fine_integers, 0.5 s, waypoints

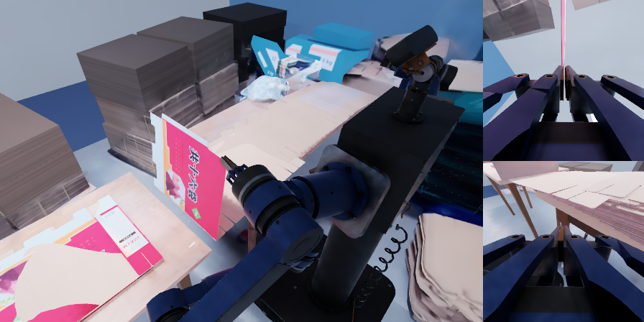R 242 -197 37, 61 61 -50, 71 -70 1, 0. L 301 272 347, 98 -5 21, 1 98 19, 2. Camera -173 690 887, 53 -55 -65, -71 -70 0
24187,-19692,3749,-22469,-9394,-12985,0,30118,27183,34681,1694,13538,1207,169

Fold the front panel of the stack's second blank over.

24159,-19531,3952,-22450,-9413,-12881,0,30186,28090,26474,2591,14390,2253,3576
